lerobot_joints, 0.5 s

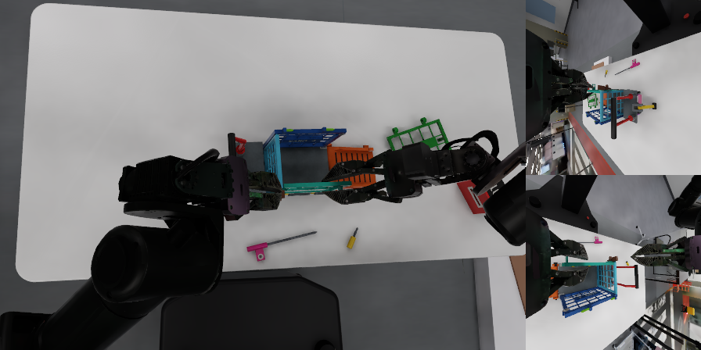R joints -41 -53 53 -113 -27 33 53, 388 -59 155, -5 71 -70, 100 3 -4, 18. L joints -20 35 -23 -133 169 -58 84, 369 57 228, 3 -71 -71, 100 4 0, 0. Camera 300 194 843, 15 -18 -97, -3 -98 18
{"right_j1.pos": -41.3, "right_j2.pos": -52.9, "right_j3.pos": 53.3, "right_j4.pos": -113.5, "right_j5.pos": -26.7, "right_j6.pos": 33.5, "right_j7.pos": 53.5, "right_grip.pos": 18, "left_j1.pos": -20.4, "left_j2.pos": 35.2, "left_j3.pos": -22.6, "left_j4.pos": -133.3, "left_j5.pos": 168.7, "left_j6.pos": -58.1, "left_j7.pos": 84.4, "left_grip.pos": 0}

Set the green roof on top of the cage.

{"right_j1.pos": -41.9, "right_j2.pos": -52.8, "right_j3.pos": 53.2, "right_j4.pos": -113.7, "right_j5.pos": -26.6, "right_j6.pos": 33.4, "right_j7.pos": 53.8, "right_grip.pos": 24, "left_j1.pos": -20.4, "left_j2.pos": 35.2, "left_j3.pos": -22.6, "left_j4.pos": -133.3, "left_j5.pos": 168.7, "left_j6.pos": -58.1, "left_j7.pos": 84.4, "left_grip.pos": 0}
